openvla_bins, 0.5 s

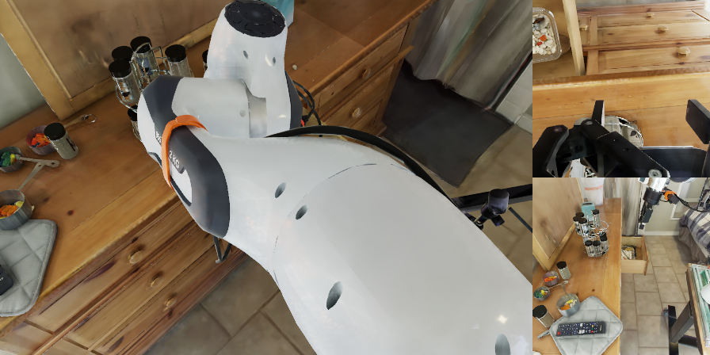R -96 -46 736, -24 39 89, -73 52 -43, 78. Camera 793, 0 -54 -84

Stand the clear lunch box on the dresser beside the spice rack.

154 115 163 135 124 128 208
